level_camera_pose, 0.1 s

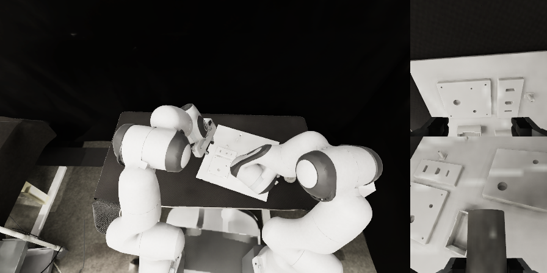R 244 1065 511, -16 96 25, 99 17 -3, 32. L 30 1033 650, 40 90 -18, 41 0 91, 57. Camera 1152, 1 82 57, 100 -1 0
R561766378484596525599517497032 L507758413540590482541500591057

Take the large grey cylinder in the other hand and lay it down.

R554765384479594526597516520000
